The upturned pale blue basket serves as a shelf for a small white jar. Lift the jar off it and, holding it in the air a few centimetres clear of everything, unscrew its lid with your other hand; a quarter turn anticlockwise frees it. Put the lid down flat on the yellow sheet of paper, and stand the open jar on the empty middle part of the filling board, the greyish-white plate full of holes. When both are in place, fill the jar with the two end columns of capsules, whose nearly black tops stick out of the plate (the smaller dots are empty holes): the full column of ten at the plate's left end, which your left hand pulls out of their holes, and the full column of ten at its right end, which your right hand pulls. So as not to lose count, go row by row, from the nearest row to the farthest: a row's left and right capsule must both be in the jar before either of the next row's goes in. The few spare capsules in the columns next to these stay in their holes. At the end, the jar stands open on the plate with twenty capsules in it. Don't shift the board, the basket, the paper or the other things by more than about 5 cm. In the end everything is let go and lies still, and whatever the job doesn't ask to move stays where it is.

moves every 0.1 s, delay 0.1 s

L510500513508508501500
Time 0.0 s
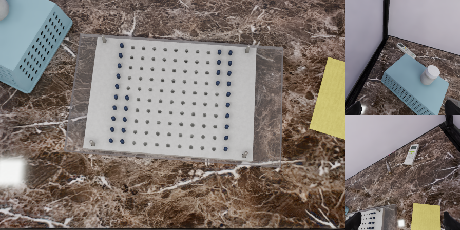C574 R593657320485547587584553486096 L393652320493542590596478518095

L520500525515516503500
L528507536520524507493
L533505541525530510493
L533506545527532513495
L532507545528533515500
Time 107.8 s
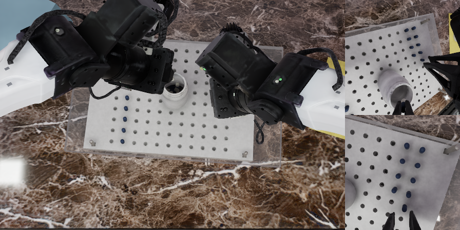C574 R523704319486593534598509516017 L498686320552584514582455464005

L502495498
L501496500
L501496500
L500497500
L500497500
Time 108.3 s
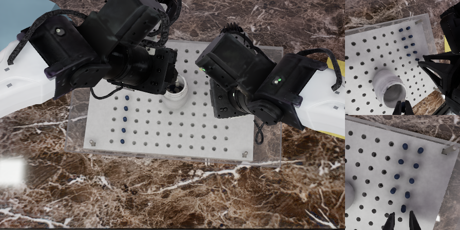C574 R523704319487593535598508516017 L499686319553584514581454464005

L499498500
L499498500
L499498500
L499498500
L500498500
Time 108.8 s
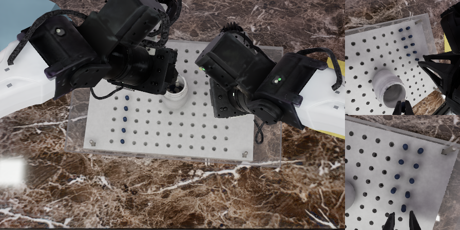C574 R523704319487593534598508516017 L499686319553584514581454464005

L499498501
L499498501
L499498500
L500498500
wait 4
R501506500499500499500 L500506500499500501500
R501512499498500498500 L500512500498500502500
R502517499497500497500 L501515499498500503500
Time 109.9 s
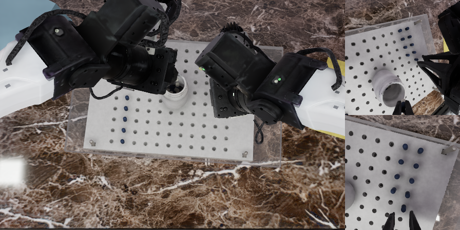C574 R523705319487593534598508516017 L499685319553583514581454464005

R502518499497500496500 L501518498497500504500
R502513499498500498500 L501518498497500504500
R501507500 L501518499497500504500
R500503500 L500518500497500504514
R500503500 L500518500497500504513
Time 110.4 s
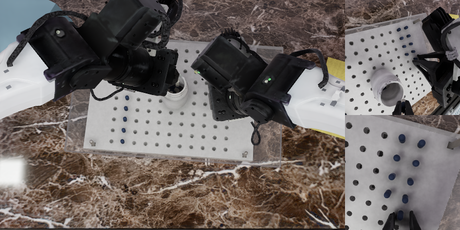C574 R524709318491594531599505516017 L499685319554583514581454464008

R500503500 L500518500497500504510
R500503500 L500518500497500504500
R500503500 L500516500498500503500
R500503500 L500510500
R500503500 L499496500501500500500
